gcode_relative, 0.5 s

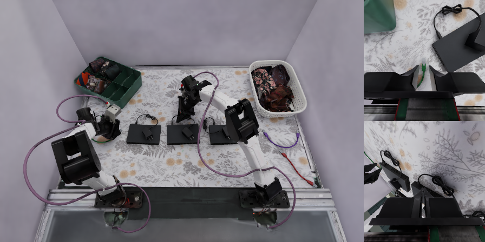R 380 58 32, -1 55 -84, 10 -83 -55, 0. L 317 359 32, 58 -39 -71, -55 -84 1, 30. Camera -188 19 950, 52 2 -85, 0 -100 -2

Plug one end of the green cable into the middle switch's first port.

T1 G91 G1 X-6.1 Y-0.1 Z-9.8 A0.1 B0.0 C0.0 S0.0
T2 G91 G1 X0.3 Y0.7 Z-4.0 A0.0 B0.0 C0.0 S30.0
